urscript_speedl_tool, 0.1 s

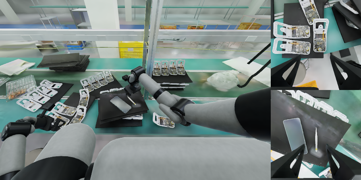R -35 536 485, -25 94 23, 76 4 65, 62. L -486 568 276, 14 85 51, 97 0 -25, 88. Base. Camera 702, 0 72 70, 100 0 0

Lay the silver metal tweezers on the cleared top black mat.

speedl(in_tool([-0.096, -0.032, -0.136, -0.06, 0.40, -0.03]), a=5) # right
rq_move(0) # right
speedl(in_tool([0.000, 0.000, 0.000, 0.00, 0.00, 0.00]), a=5) # left
rq_move(1) # left
set_base([0.000, 0.000, 0.00])
